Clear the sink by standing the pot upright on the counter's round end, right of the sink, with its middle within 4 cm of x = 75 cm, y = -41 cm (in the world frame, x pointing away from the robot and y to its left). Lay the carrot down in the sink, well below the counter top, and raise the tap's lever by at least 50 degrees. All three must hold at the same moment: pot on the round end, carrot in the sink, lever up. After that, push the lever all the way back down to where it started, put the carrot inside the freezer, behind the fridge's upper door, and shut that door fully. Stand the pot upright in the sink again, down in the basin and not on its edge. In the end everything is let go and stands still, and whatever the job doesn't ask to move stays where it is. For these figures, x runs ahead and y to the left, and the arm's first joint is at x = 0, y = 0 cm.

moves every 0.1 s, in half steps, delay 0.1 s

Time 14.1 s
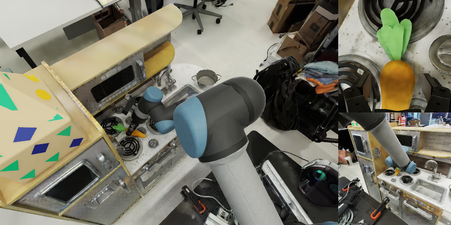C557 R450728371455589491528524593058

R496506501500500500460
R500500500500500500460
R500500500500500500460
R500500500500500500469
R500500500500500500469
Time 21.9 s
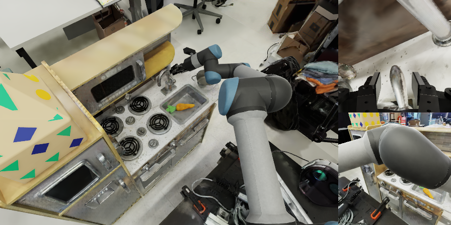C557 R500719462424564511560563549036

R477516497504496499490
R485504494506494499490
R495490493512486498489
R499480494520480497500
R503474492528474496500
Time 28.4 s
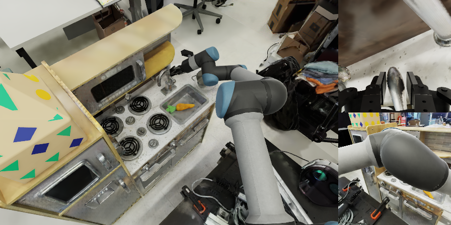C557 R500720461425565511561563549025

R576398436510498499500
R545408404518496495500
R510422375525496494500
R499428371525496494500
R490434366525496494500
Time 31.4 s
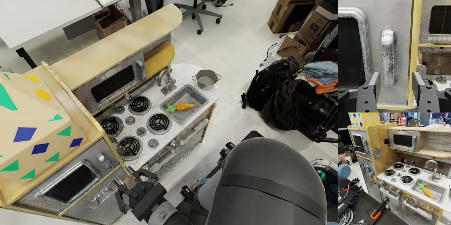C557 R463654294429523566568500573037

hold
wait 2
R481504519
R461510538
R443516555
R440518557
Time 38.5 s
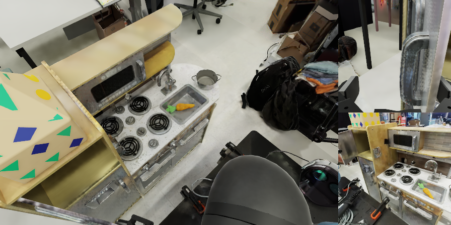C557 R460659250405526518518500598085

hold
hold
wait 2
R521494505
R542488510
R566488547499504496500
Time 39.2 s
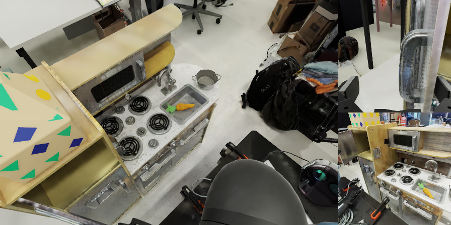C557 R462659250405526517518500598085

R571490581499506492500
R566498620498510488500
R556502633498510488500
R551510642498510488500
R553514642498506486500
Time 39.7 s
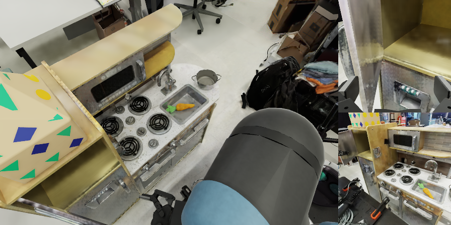C557 R476658272408533522524500597085

R555526637498500484500
R556534635498496484500
R558544631498494486500
R558546631498492486500
R558546631500490484500
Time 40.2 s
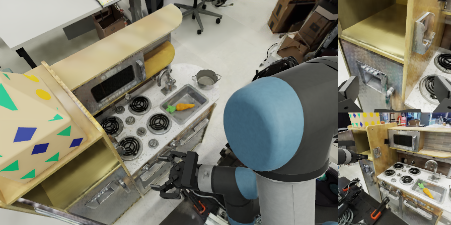C557 R489666303413545520523500597085

R558544631500490484500
R558544631500490484500
R558546631500490484500
R558544633500490484500
R558546633500490484500
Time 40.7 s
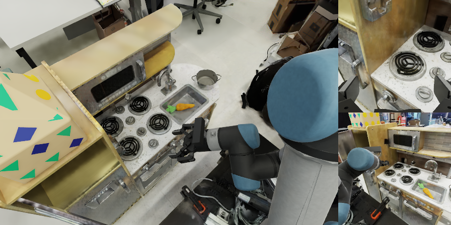C557 R502678333418556513515499599085

R558546633498490484500
R558546631500490484500
R558548631500490484500
R556550631500490484500
R552556632498490484500
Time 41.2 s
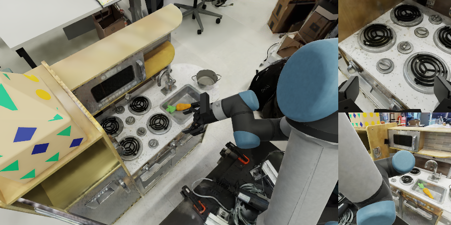C557 R515689363425566506506499600085

R548560630498490484500
R541568627498488484493
R537572628500486484493
R529578627500486486486
R523582626500486486493
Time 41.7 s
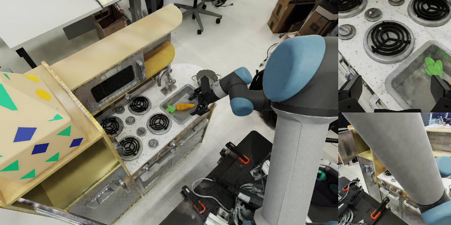C557 R525705396435576498496499600077

R516588621500484486484
R510590620500484486491
R505580600500486488486
R502568583501488490494
R500538542501492494495
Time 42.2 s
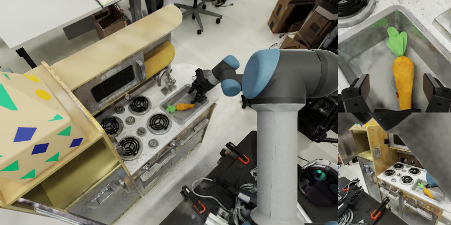C557 R528721420443582492485500599059

R501518518
R500504498
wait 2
R487530494499500506500
R474558488498500510500
R459584486498502512500
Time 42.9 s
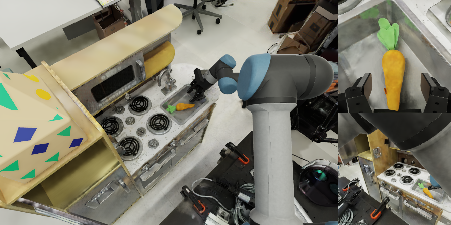C557 R527728423443582490483500599056

R456590488497502508500
R460576492
R469556494
R481532497
R486524498
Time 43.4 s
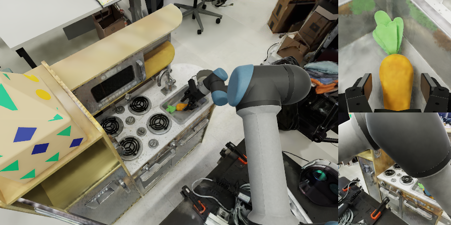C557 R519744421439579490484500599056

R493510497500500500460
R496504499500500500460
R498500500500500500460
R498500502500500500460
R498500500500500500468
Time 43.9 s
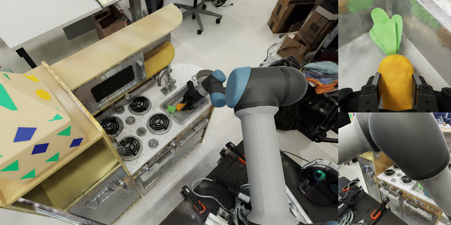C557 R517746421439579490484500599032

R500500498500500500468
R500500498500500500468
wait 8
R504468501
R508436501
R514396502
R518380501
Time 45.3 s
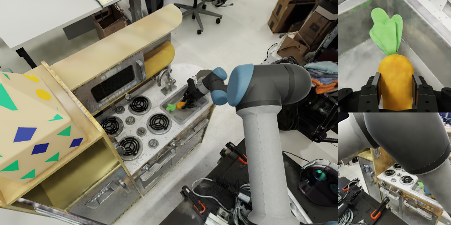C557 R518739421439579489484501599032

R516370485
R511370468502504502490
R497392428501510504490
R485410399501514506490
R473432375501516506490
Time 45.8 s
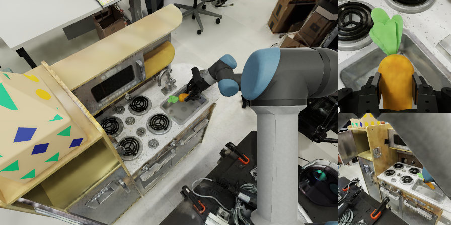C557 R519713412438578492487500599032

R469436371503516506490
R468440367501518506490
R466440368501518506490
R466440368501516506490
R466440368501516506490
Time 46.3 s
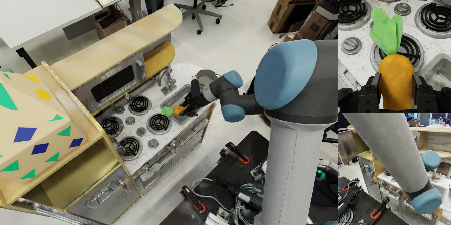C557 R512699381434575501501500600032

R468440367501516506490
R466442366501518506490
R464444366501516506490
R460446366501516506490
R452450368501516506490
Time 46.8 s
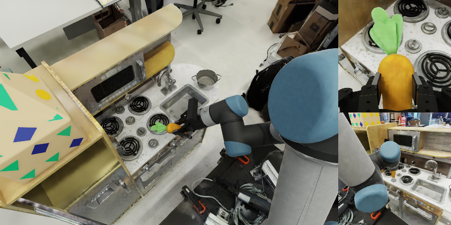C557 R505686350431572510514500599032

R446454370501516506490
R435462372501516506490
R429466373501514506490
R417474377501514504490
R412480382501512504490
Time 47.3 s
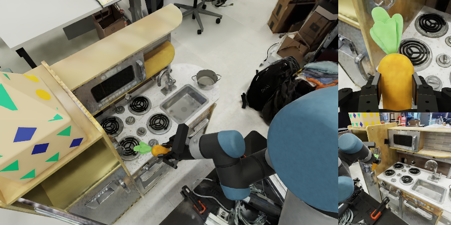C557 R490677320430569519526500597032

R402486387501512504490
R399490390503512504490
R389494405501510504490
R383496420501510504490
R373502458501506504490
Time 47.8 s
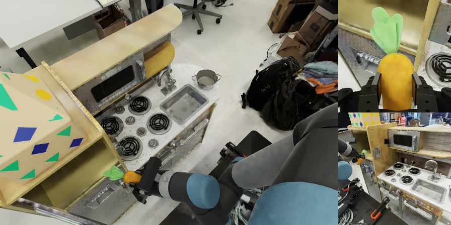C557 R467674295430566526535500594032

R368506485
R370512521
R376514537
R380516548
R380516548
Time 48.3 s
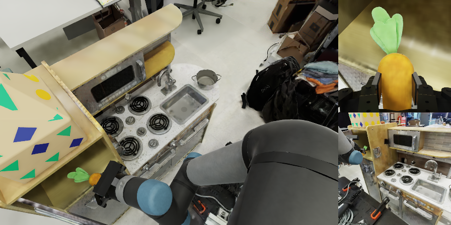C557 R438675296429565528537500593032

R383516546
R389518545
R420522532
R449526522
R471528512
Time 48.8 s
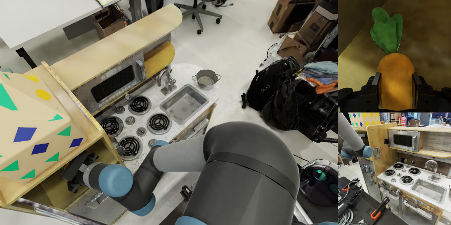C557 R415678305429565528537500593032

R475526510
R485518506500502498525
R494510503500502498525
R500504500500502500525
R498502500500500500517
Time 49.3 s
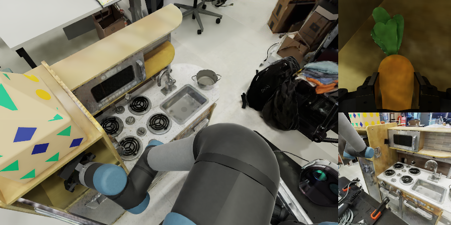C557 R411681306430566528537500593045

hold
R500504500
hold
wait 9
R521486493
R544472483
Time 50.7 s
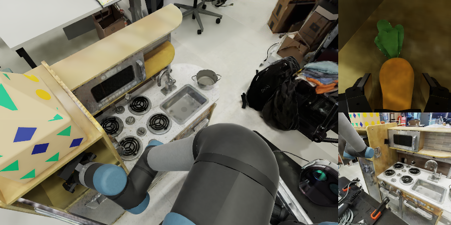C557 R412682306430566528537500593056

R578458470
R596454464
R619460454
R626466449
R630476436501498504500
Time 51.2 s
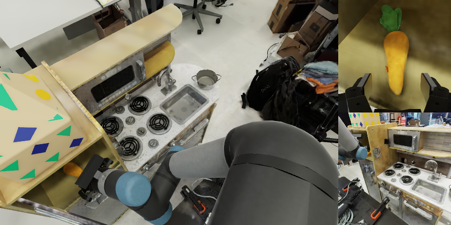C557 R432675298431566528537500593056

R625478429501496506500
R617484418503492508489
R612486413503490510489
R610490407504488512482
R609490405504488512492
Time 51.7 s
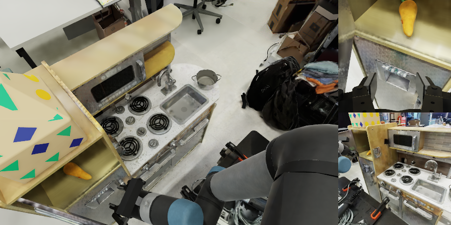C557 R460672280426563525533500595045

R592492397503490510487
R575496392503490508494
R528500387501494504495
R494502388
R460510409
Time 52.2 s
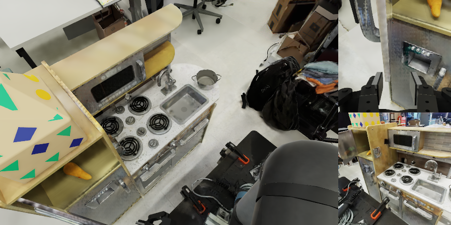C557 R476672255421558521526500597032

R454518432
R446530476
R444536502
R460530530
R477520538
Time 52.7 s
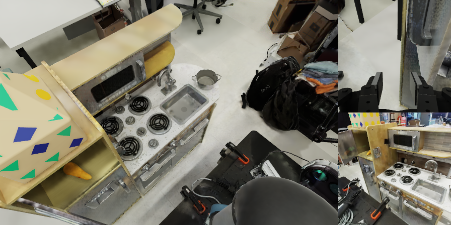C557 R465678246421558521526500597032

R498506553
R507502560
R512498579
R509498592502498502500
R501498601
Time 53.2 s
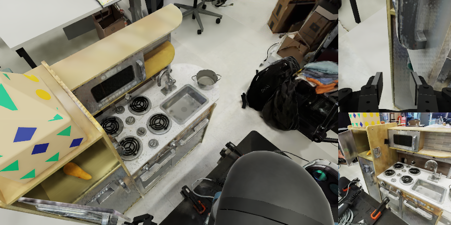C557 R465679259421558521526500597032

R495498600
R480500598500498500500
R470498597
R455496594
R450494588
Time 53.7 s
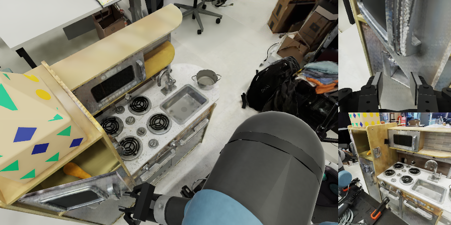C557 R461680282421558519524500597032

R443492581500498500500
R442494575
R456494559
R473494547
R491496536
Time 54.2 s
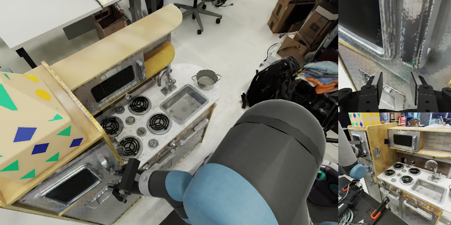C557 R450680298421558519523500597032

R498496531
R506498525
R506498525
R503496518
R499496510
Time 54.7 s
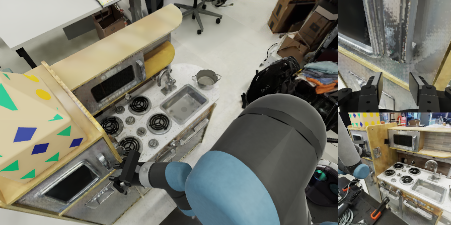C557 R450680303421558518523500597032

R499496504
R499496504
R499496504
R499496504
R499496504
R500496502
R500496502
R500496502
R513496480
R526496458
R557496463500506498500
R579496484497514494500
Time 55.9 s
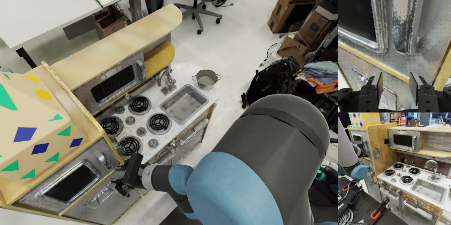C557 R453679300421558519523500597032

R599494538494526489500
R602492578492534487500
R603492606492538485500
R603494606492536485500
R601496606492532485500
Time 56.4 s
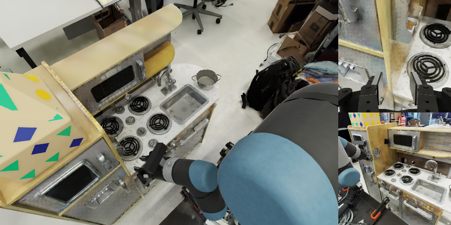C557 R475678313432566533545501589032

R599500611492528485500
R591504612490522487500
R588506614490518487500
R582508617490512489500
R581510622492508489500
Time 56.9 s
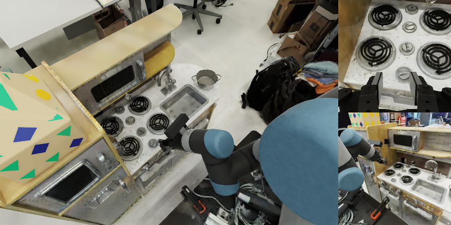C557 R496678340447575540561501579032

R575512624493502491500
R571514623493498493500
R567516626491496493500
R567520626491496493500
R567520626491496493500
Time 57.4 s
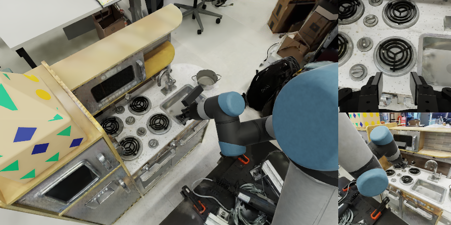C557 R513681369453580536562502578032

R567522624491494493500
R567522624491494493500
R567522624491494493500
R567522624491496493500
R565522624489496494500
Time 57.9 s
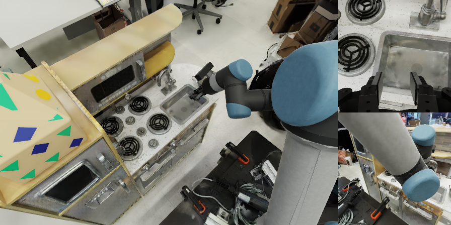C557 R529684399456585529559503580032

R565524624489496494500
R567524624491494493500
R567526624491494493500
R567526624491494493500
R565526624489496494500
